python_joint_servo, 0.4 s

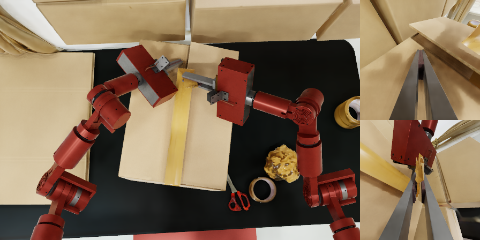R joints 157 -99 -96 -61 52 74 -100, 572 27 354, 43 84 -33, 56 3 82, 6. L joints -146 -94 132 -71 -42 64 8, 648 52 262, 47 -62 -63, -81 -58 -2, 0. Camera 285 60 1221, 20 -1 -98, -4 -100 0
right.servo_j([2.734, -1.726, -1.684, -1.065, 0.910, 1.290, -1.745])
right.gripper.move(0.006)
left.servo_j([-2.553, -1.637, 2.311, -1.233, -0.727, 1.117, 0.147])
left.gripper.move(0.000)

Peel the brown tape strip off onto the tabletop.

right.servo_j([2.756, -1.717, -1.674, -1.091, 0.901, 1.344, -1.690])
right.gripper.move(0.000)
left.servo_j([-2.585, -1.654, 2.322, -1.177, -0.747, 1.160, 0.147])
